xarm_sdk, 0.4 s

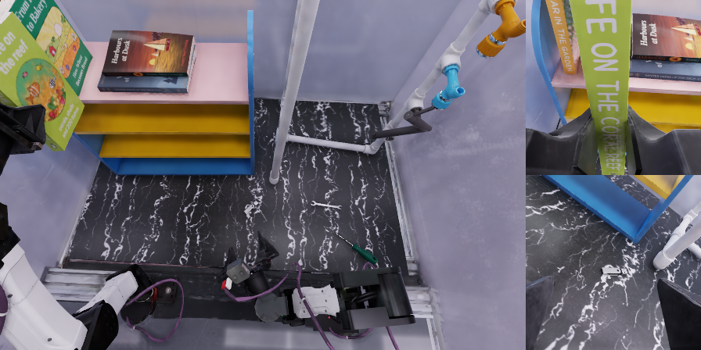R 126 -1 139, 89 46 0, 41 -80 44, 96. L 261 368 526, 100 9 -3, 9 -99 6, 22. Camera -28 -41 903, 44 0 -90, 4 -100 2
right.set_servo_cartesian([125.6, -1.0, 139.0, 89.9, -64.2, 117.5])
right.set_gripper_position(823)
left.set_servo_cartesian([260.9, 367.9, 525.9, 113.0, -86.0, 72.3])
left.set_gripper_position(192)

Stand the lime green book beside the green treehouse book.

right.set_servo_cartesian([125.5, -1.0, 139.0, 89.9, -64.2, 117.5])
right.set_gripper_position(826)
left.set_servo_cartesian([246.7, 356.6, 561.6, 7.5, -84.2, 176.4])
left.set_gripper_position(0)
